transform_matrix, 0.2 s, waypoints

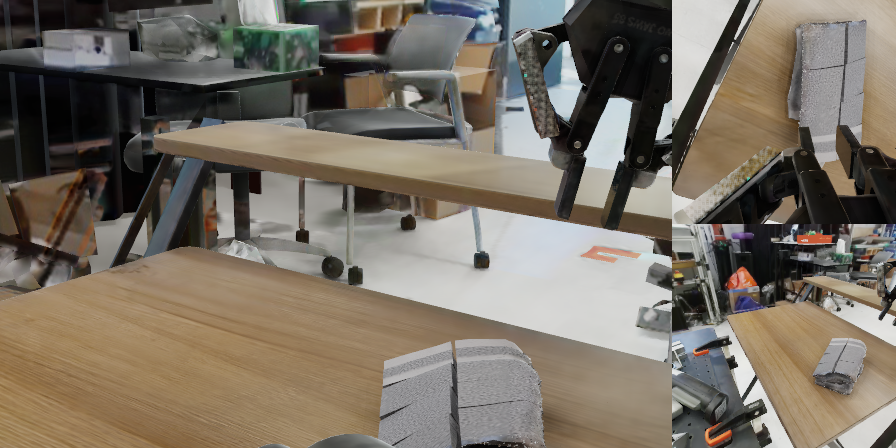R 640 -136 174, -11 19 -98, -50 84 22, 24. Camera 104 -382 312, 75 61 -26, 63 -78 0
matrix: -0.860 -0.498 -0.108 0.640 -0.510 0.838 0.194 -0.136 -0.006 0.222 -0.975 0.174; gripper: 0.024

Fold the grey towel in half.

matrix: -0.859 -0.499 -0.111 0.637 -0.512 0.838 0.189 -0.135 -0.002 0.219 -0.976 0.174; gripper: 0.023
